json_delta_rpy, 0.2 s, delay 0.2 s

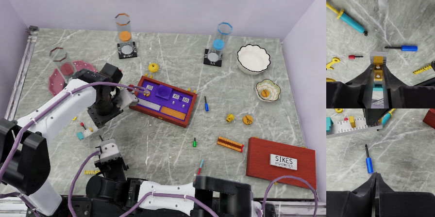R 193 154 60, 87 34 -35, 37 -93 1, 0. L 286 198 74, 0 -1 -100, -81 -58 1, 13. Camera 11 12 851, 40 -4 -92, 1 -100 5

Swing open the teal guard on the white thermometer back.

{"right": {"position": {"x": 7.2, "y": 8.2, "z": -0.5}, "rotation": {"roll": 0.0, "pitch": 0.0, "yaw": 0.2}}, "left": {"position": {"x": -0.2, "y": 0.6, "z": 0.0}, "rotation": {"roll": 0.3, "pitch": 0.1, "yaw": 0.0}, "grip": 0.00}}
